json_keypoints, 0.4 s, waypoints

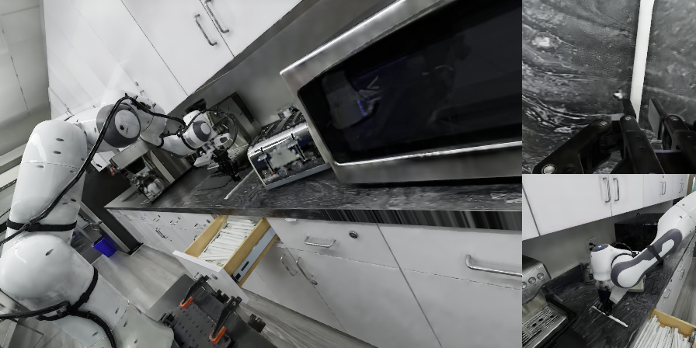R 634 339 37, 0 0 -100, -11 99 0, 18. Camera 130 -686 371, 50 81 -32, 62 -58 -53
{"arm": {"points": [634.3, 338.9, 157.3, 636.4, 320.7, 37.2, 632.5, 358.2, 37.4]}}

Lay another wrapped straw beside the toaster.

{"arm": {"points": [548.4, 305.9, 164.7, 560.0, 292.5, 44.5, 538.4, 322.6, 44.8]}}
